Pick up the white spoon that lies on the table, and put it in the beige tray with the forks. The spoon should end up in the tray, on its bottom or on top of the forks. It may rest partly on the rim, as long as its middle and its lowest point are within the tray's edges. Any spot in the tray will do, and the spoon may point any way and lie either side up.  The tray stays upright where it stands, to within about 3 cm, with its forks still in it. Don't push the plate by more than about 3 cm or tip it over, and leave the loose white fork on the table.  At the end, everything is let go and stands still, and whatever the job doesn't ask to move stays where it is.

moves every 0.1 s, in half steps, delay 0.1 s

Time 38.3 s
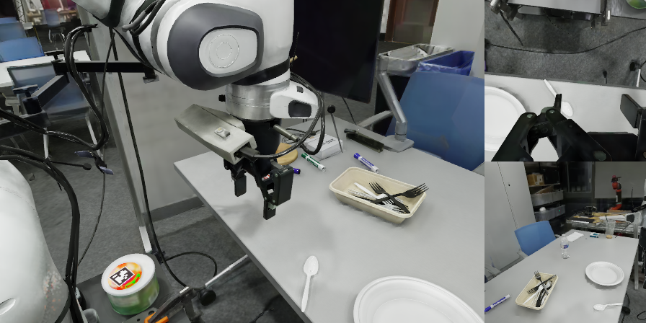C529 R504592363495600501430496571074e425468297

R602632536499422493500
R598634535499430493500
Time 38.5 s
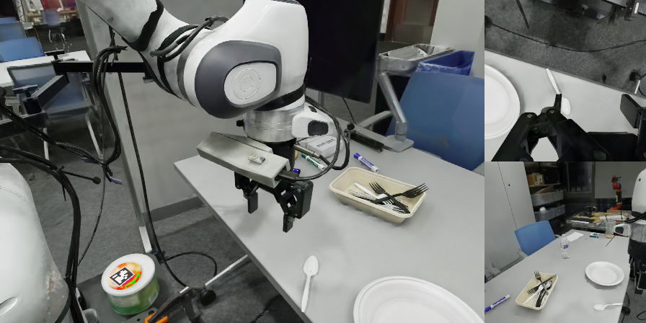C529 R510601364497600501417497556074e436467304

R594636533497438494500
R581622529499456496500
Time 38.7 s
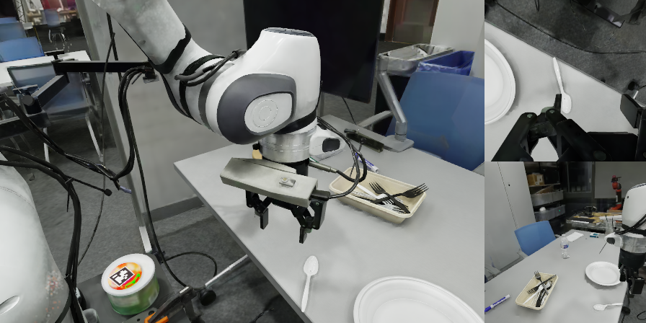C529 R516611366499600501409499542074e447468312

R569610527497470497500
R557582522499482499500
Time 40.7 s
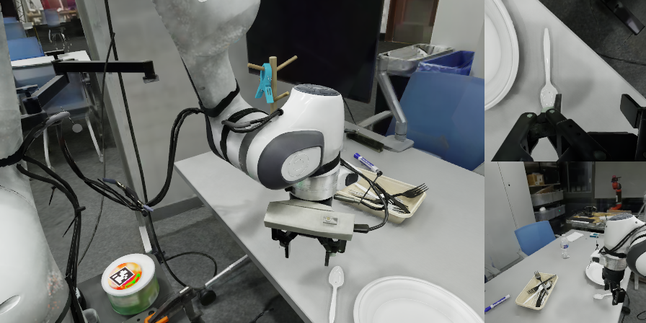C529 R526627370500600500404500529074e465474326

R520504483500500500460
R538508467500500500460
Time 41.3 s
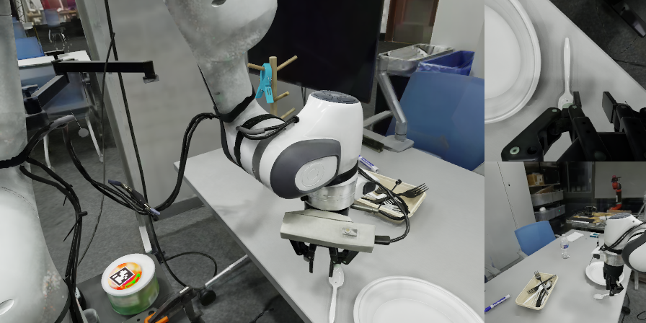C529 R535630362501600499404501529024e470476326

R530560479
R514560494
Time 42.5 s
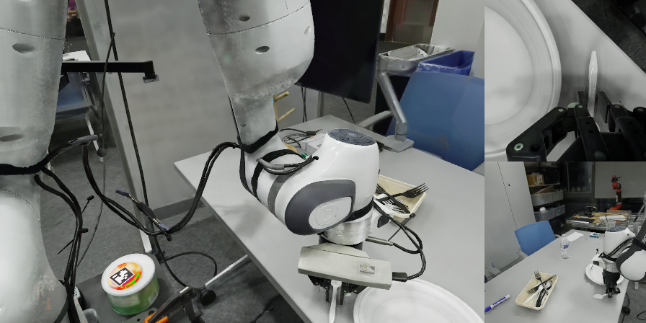C529 R538642359501600499404501529022e480483330

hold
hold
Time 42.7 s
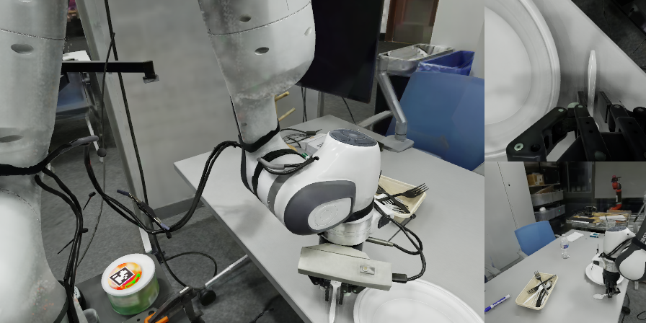C529 R538642359500600499404500529022e480483330

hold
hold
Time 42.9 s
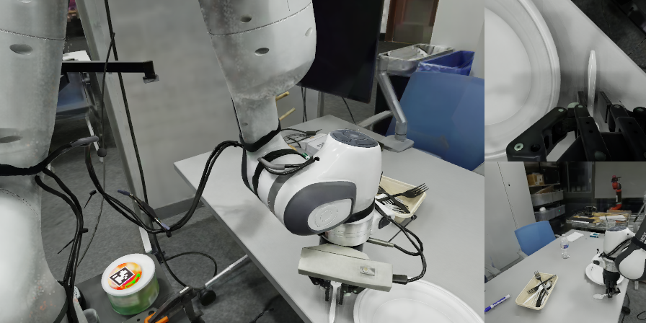C529 R538642359500600500404500530022e481483329

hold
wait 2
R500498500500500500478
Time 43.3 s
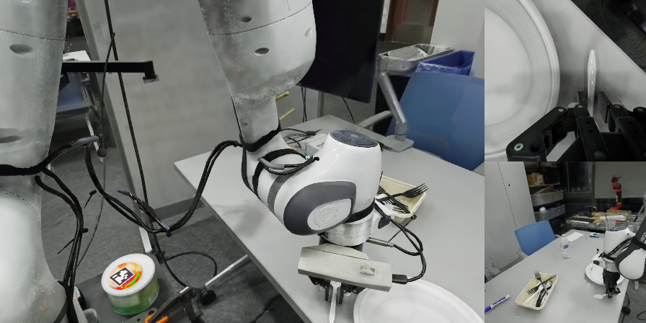C529 R538642359500600500404500530022e481483329

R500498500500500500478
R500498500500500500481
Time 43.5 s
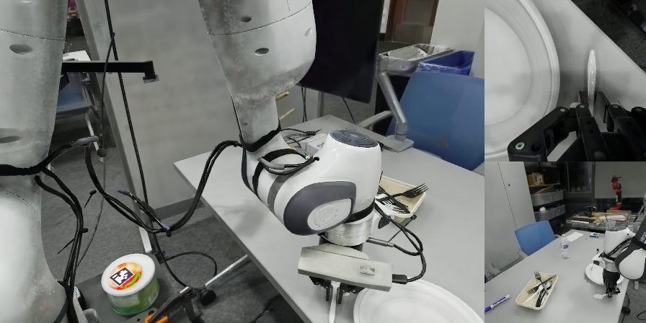C529 R538642359500600500404500530009e481483329

R500498500500500500491
R500498500500500500492
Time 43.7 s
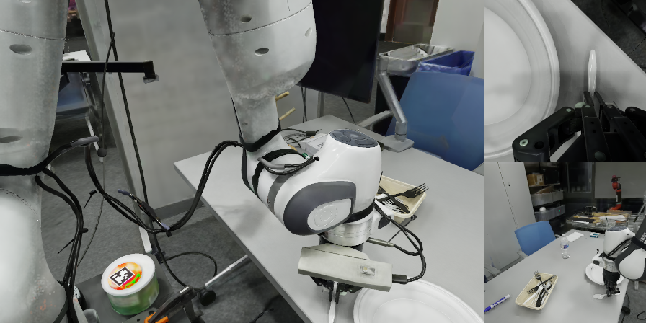C529 R538642359500600500404500530008e480483329

R500498500500500500492
R500498500500500500492
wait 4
R499484501
R501470504
R510444524
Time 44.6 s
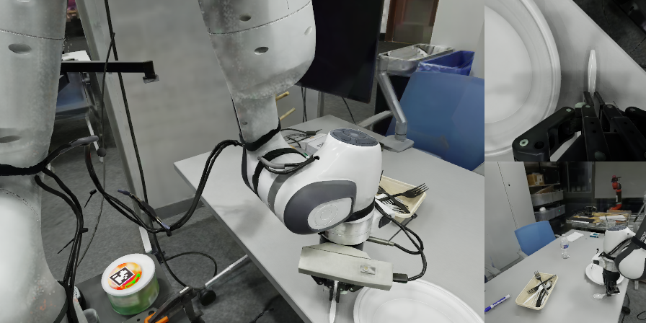C529 R539641360501600500404501530008e480483329

R516426541
R534418576496492501492
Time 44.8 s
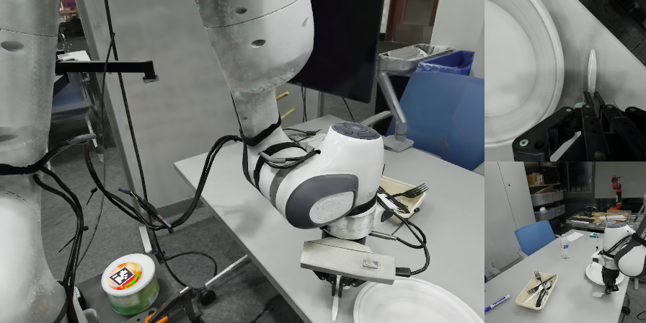C529 R541637362501600501404501529008e478481328

R547418606493486501492
R559434626489478503492
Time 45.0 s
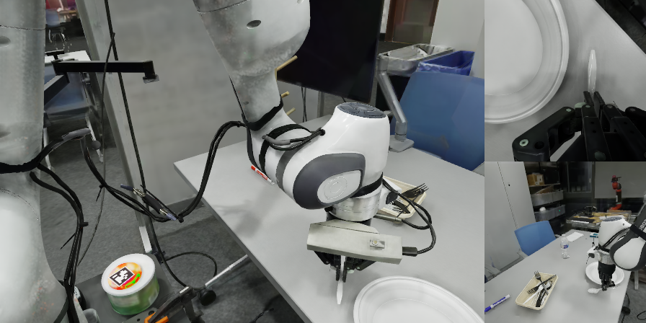C529 R544629369501600502403501526008e475480328

R569450633484470501492
R578472634482464502492
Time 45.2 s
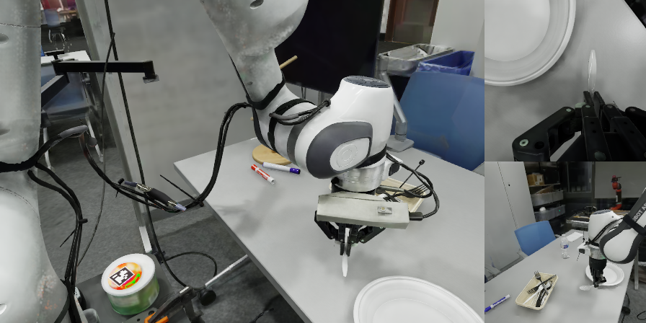C529 R548622379501600501402501518008e474480330

R587492634480460500492
R591510635477458500492
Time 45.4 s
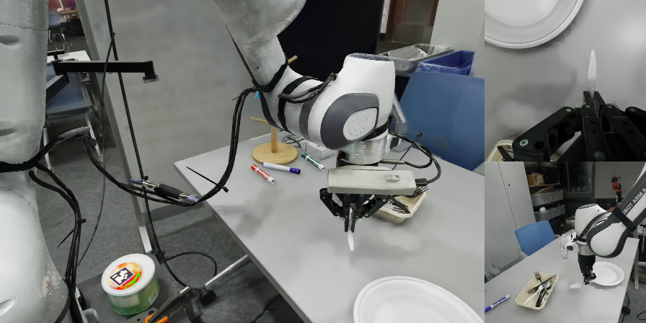C529 R552618390501600498400501508008e476483334

R597520635477454500492
R600528638476454499492
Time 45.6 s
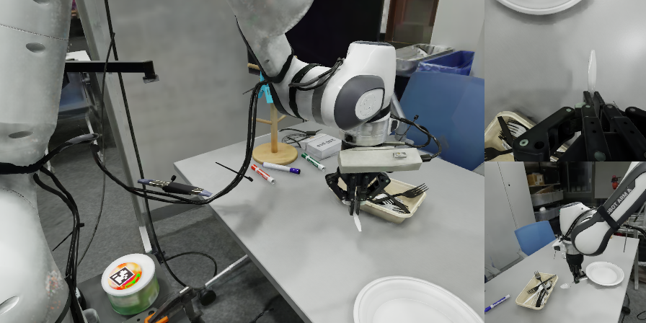C529 R557617400501600495400501497008e480488339

R603532641477456497492
R602540635480462497492
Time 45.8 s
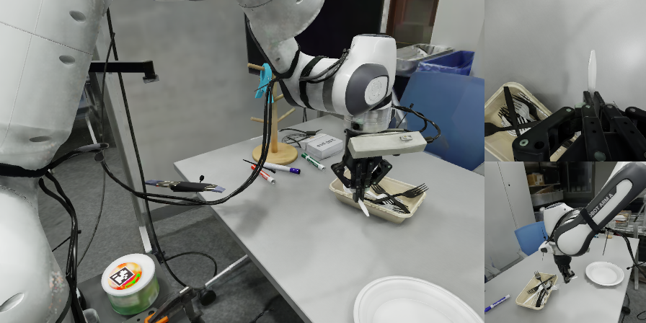C529 R563617411502600492401501485008e484495345

R600546630480466497492
R592556614483476497492
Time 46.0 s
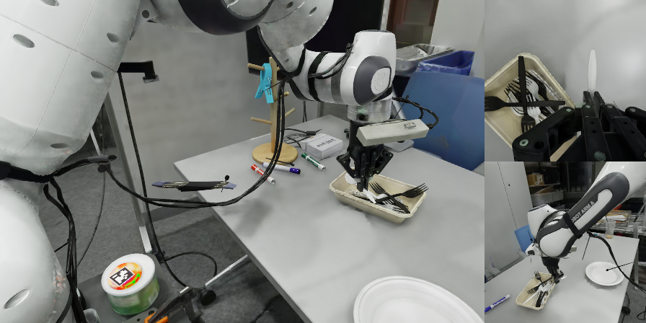C529 R568617421503599489403500476008e488504350

R585564601484482496492
R574570579489490494492
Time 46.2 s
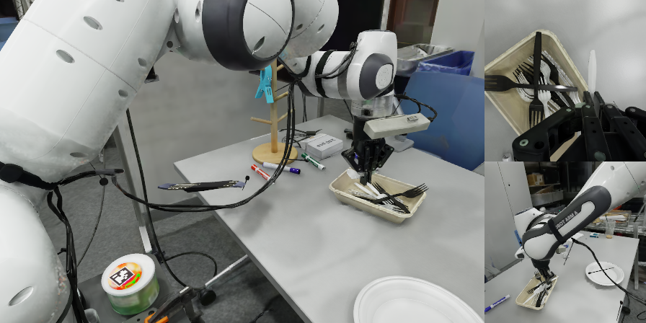C529 R572620428502599487404498470008e491515356

R567570563491494492492
R554558542493498490492
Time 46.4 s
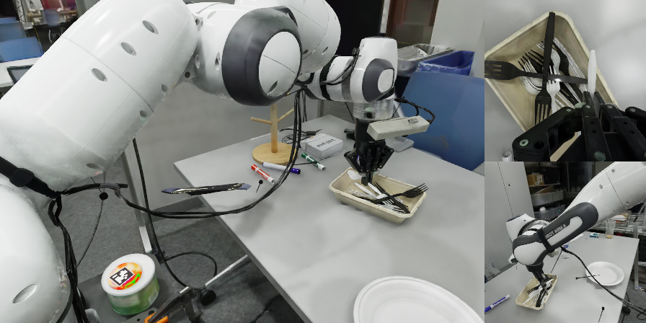C529 R576625434502599487405498468008e494525359

R538554521491500492492
R527542507491500492492
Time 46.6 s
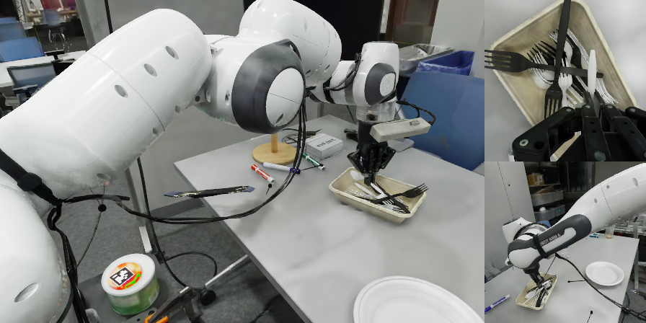C529 R578628437502599487405498468008e495533361

R520530500491500492492
R516520496490500493492
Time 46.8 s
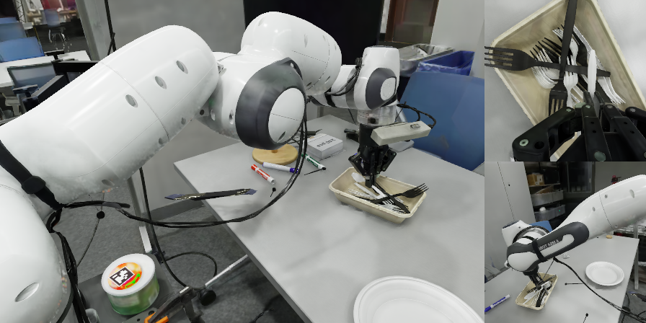C529 R579630438503599487405499469008e495537362

R511514491490500493492
R508514491490498493492e497530506
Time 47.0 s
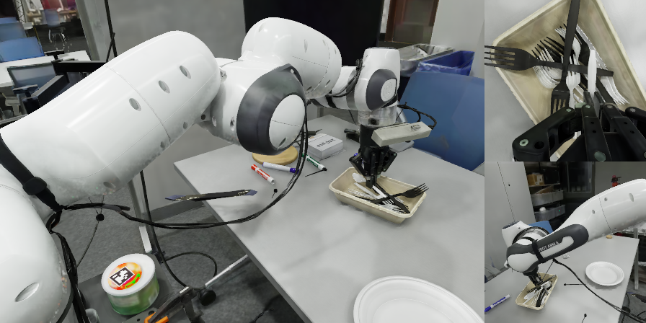C529 R580629438503599487405499469008e495539362

R507518490490498493492
R504518493493500496492
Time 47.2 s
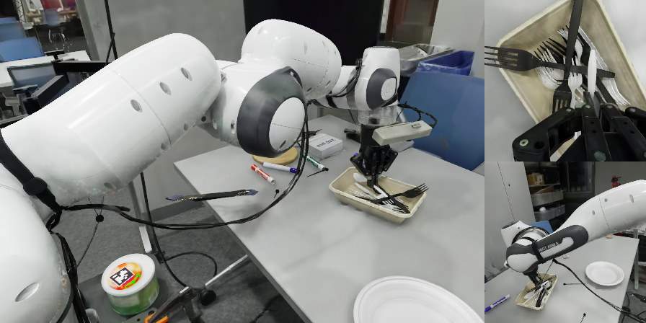C529 R580630437505599485406500467008e495540362

R501514496
R501506499
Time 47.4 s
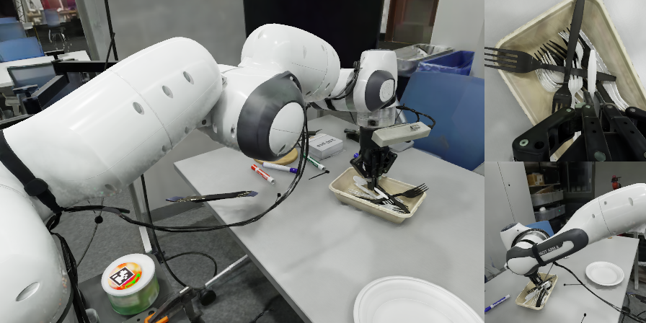C529 R580632437505599484406500467008e495542362

hold
R500496500
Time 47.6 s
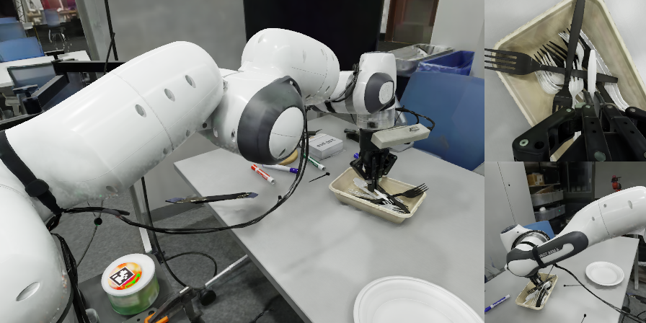C529 R581632437506598483405500468008e495543362

R499496501
R499498499
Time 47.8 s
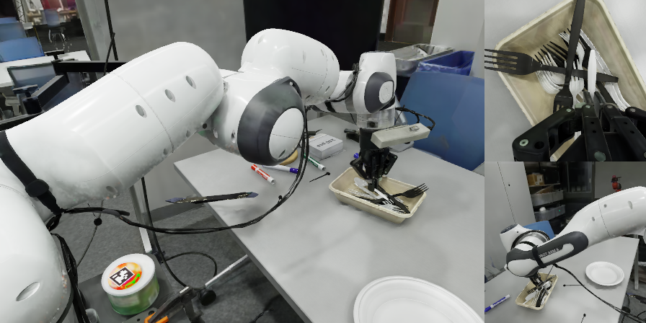C529 R581632437506598483405500468008e495543362

hold
hold
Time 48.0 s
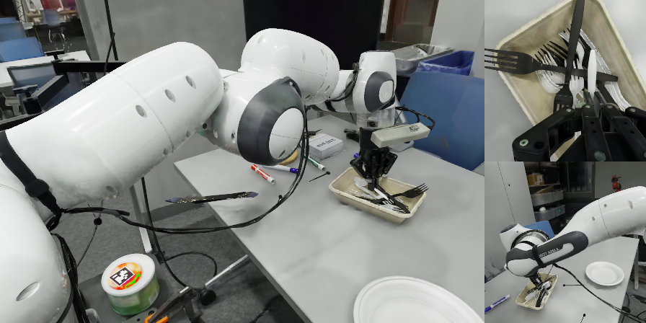C529 R581631437506598484405500468008e495543362

hold
R499500499500500500526
R499500499500500500526
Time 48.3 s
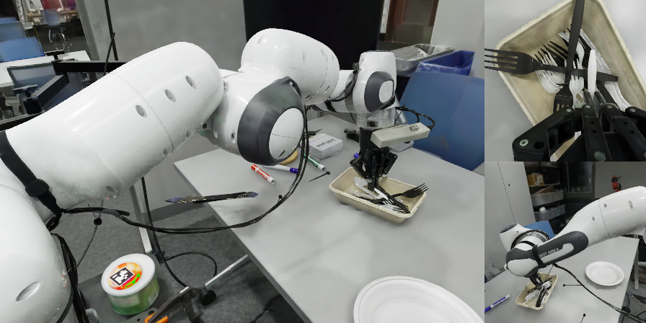C529 R581631437506598484405500468009e495543362

R499500499500500500525
R499500499500500500516
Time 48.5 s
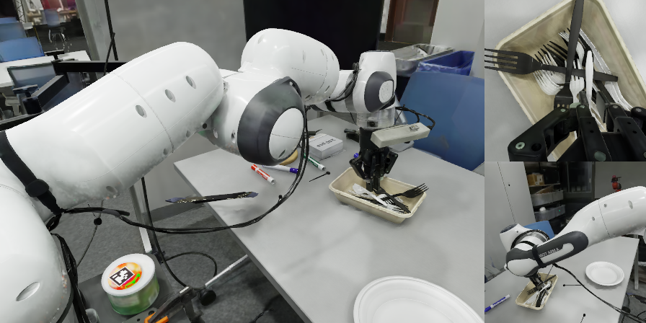C529 R581631437506598484405500468027e495543362

R499500499500500500507
hold
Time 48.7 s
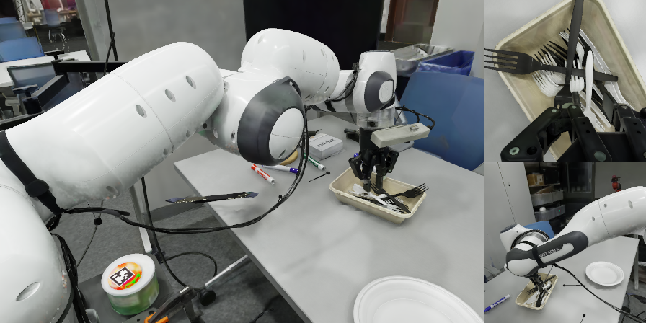C529 R581632437506598483405500468034e495543362

hold
hold
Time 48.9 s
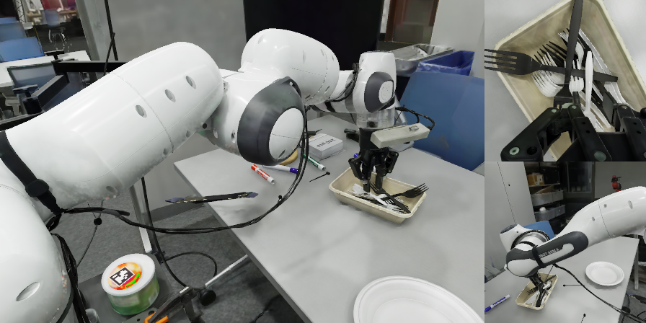C529 R580632437506598483405500468034e495543362

hold
hold
hold
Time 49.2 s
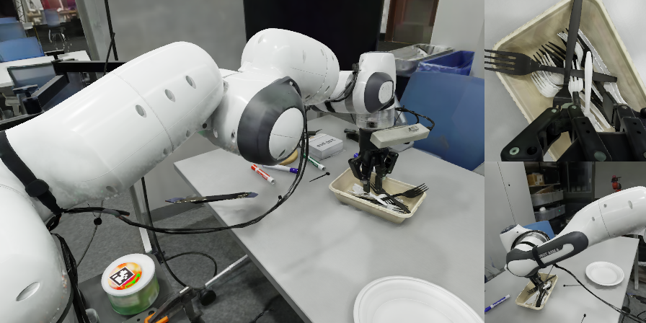C529 R580632436506598483405500468034e495542362

hold
R501482499
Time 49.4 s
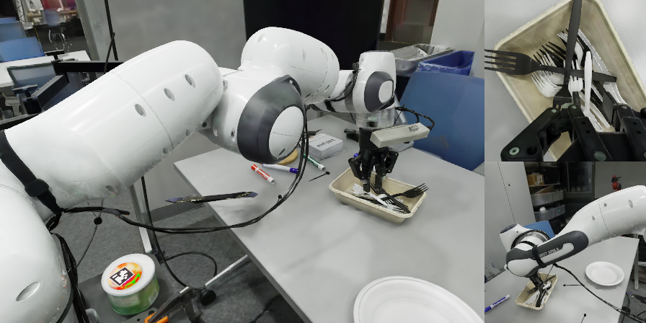C529 R580631437506598483405500468034e495542362

R501466499
R500432500500500500540e497464497
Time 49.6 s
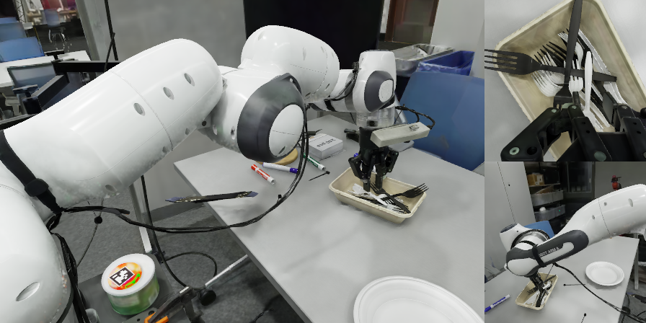C529 R581630437506598484405501468034e495540362

R499404499499500501540
R496396496497500503537
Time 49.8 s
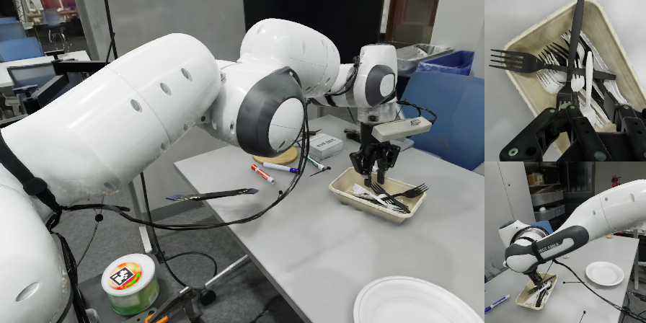C529 R581624437507599485405502468046e495538362

R493400493497500503528
R493424493497498503519
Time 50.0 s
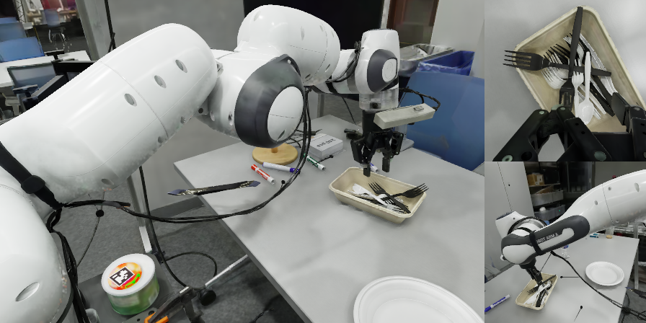C529 R582616437507599485405502469064e494534362

R491448492496498504510
R490476490496498504500
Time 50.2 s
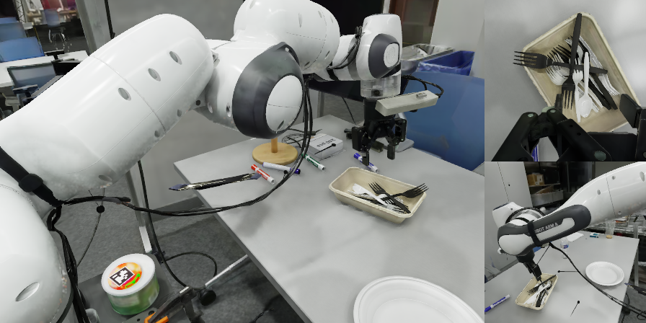C529 R581610438508599485405502469074e494532361

R491492492497498506500
R493500493497498506500
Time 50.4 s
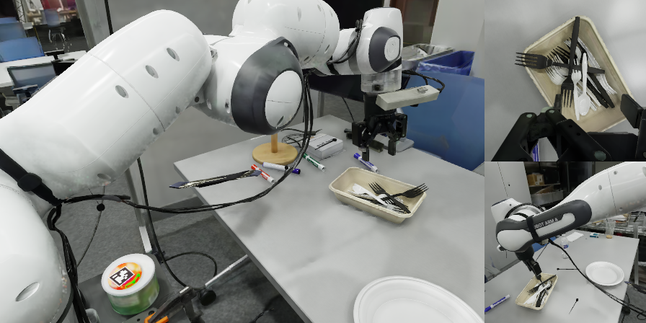C529 R581609437507599485405502469074e494531361

R493502493497498506500
R493502496
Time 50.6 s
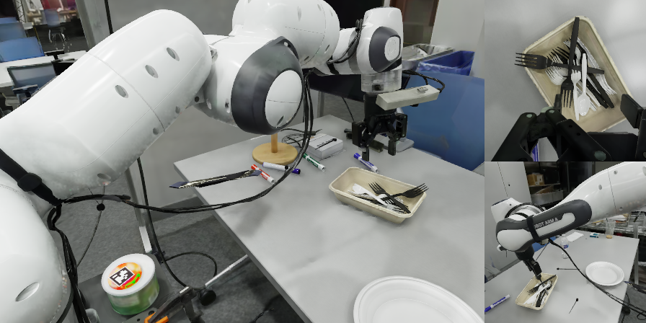C529 R581609437507598484405502469074e494531361

R494502497
hold
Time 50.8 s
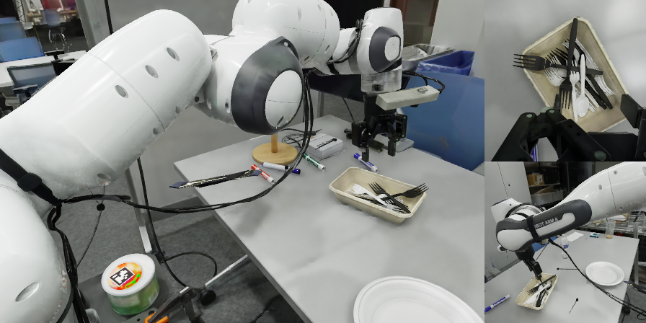C529 R580609436506598483405501469074e494531361

hold
R503500506
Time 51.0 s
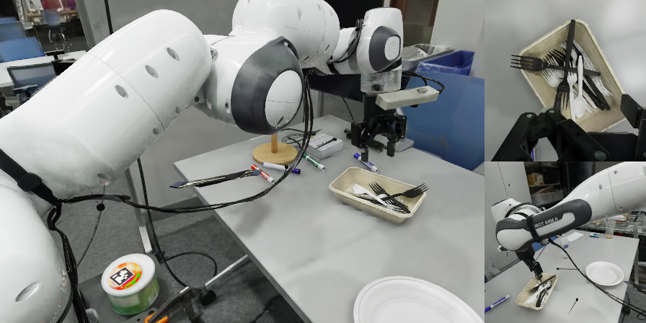C529 R580609436505598482405500469074e494531361

R503504506
R503506506e501508501
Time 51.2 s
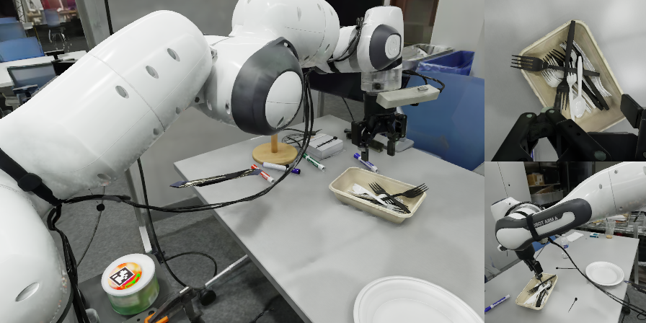C529 R580608436505598483405500468074e494531361

R501506504
R500504506
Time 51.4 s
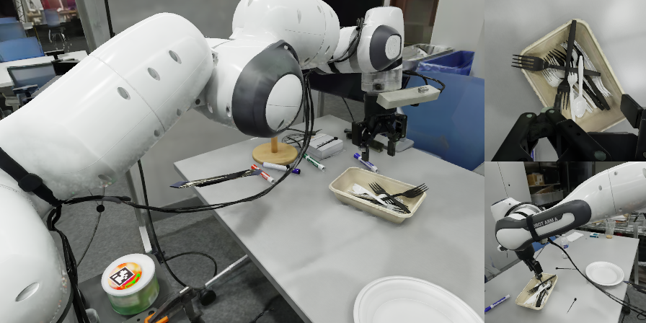C529 R581609436505598483405500468074e494532361

hold
Re499492499
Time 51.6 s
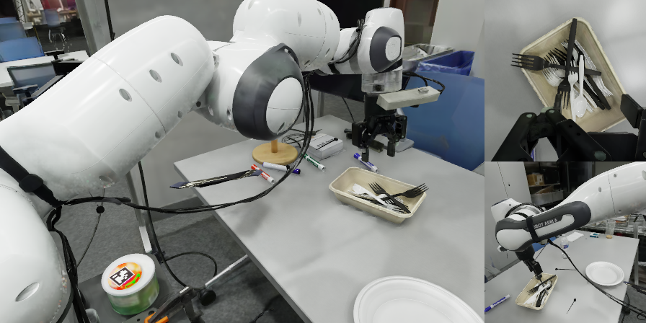C529 R581609437505598483405500468074e494533362

Re499490499
Re499488499
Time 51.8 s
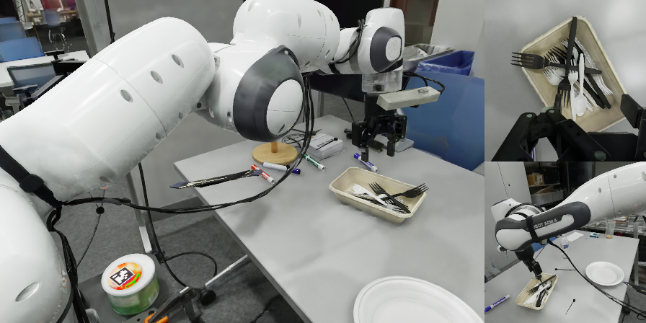C529 R581609437505599484405500468074e494533362

Re499488499
Re499488499
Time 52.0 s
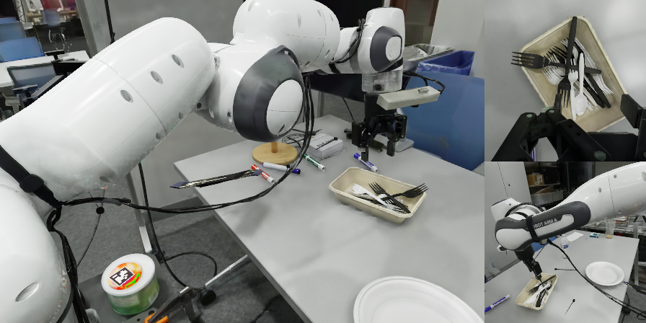C529 R581609437505599484405500469074e494534362

Re499488499
Re499488499
Re497488500
Re497488500
Re499488499
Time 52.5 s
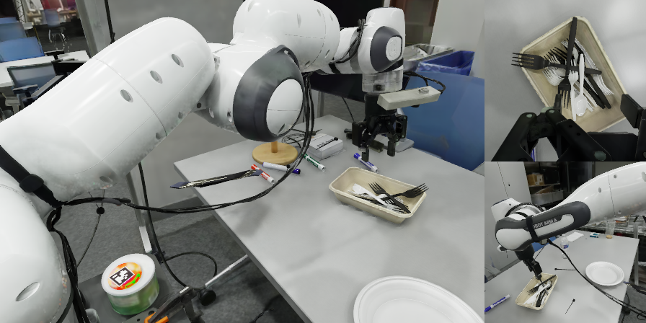C529 R581609437505599484405500469074e494534362

Re499488499
Re500488497
